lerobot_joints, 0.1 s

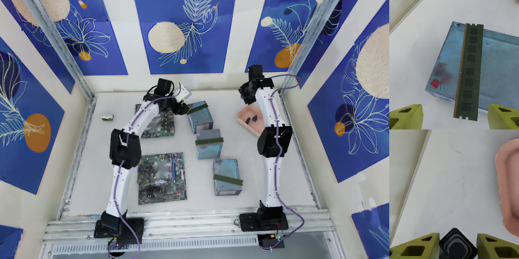R joints 1 139 140 -61 -2 65, 587 -290 157, 50 5 -86, -77 -44 -47, 27. L joints -21 137 125 -36 26 28, 550 18 146, 40 -61 -68, -85 -53 -2, 46. Camera -131 5 1002, 53 -3 -85, -4 -100 1
{"right_j1.pos": 1.5, "right_j2.pos": 138.6, "right_j3.pos": 140.4, "right_j4.pos": -60.9, "right_j5.pos": -1.7, "right_j6.pos": 65.4, "right_grip.pos": 29, "left_j1.pos": -20.5, "left_j2.pos": 136.9, "left_j3.pos": 125.0, "left_j4.pos": -36.4, "left_j5.pos": 26.2, "left_j6.pos": 28.4, "left_grip.pos": 50}

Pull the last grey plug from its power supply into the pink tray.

{"right_j1.pos": -3.5, "right_j2.pos": 136.9, "right_j3.pos": 131.5, "right_j4.pos": -66.1, "right_j5.pos": -0.1, "right_j6.pos": 62.0, "right_grip.pos": 0, "left_j1.pos": -19.8, "left_j2.pos": 137.5, "left_j3.pos": 119.5, "left_j4.pos": -29.6, "left_j5.pos": 33.6, "left_j6.pos": 34.1, "left_grip.pos": 49}
